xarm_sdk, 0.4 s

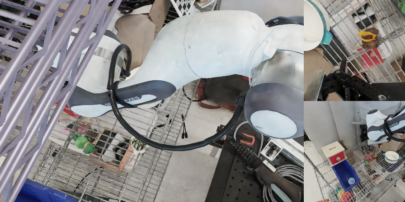R 753 -44 134, 3 -17 -99, 51 85 -13, 89. Camera 370 370 1111, 18 -42 -89, -92 -40 0
arm.set_servo_cartesian([752.8, -44.2, 133.8, -172.5, 6.5, 150.2])
arm.set_gripper_position(849)

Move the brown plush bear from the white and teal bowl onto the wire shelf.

arm.set_servo_cartesian([756.6, -43.5, 133.1, -172.8, 6.8, 150.3])
arm.set_gripper_position(850)
